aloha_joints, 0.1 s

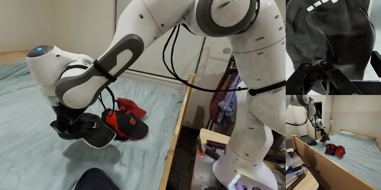R joints 20 33 1 -98 -25 129 30, 649 183 170, 13 -29 -95, -12 94 -31, 61. Camera 199 529 570, 35 -84 -41, -90 -42 9
[0.352, 0.573, 0.018, -1.718, -0.438, 2.258, 0.530, 0.70]

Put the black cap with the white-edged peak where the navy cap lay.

[0.373, 0.778, 0.038, -1.530, -0.418, 2.314, 0.544, 0.25]
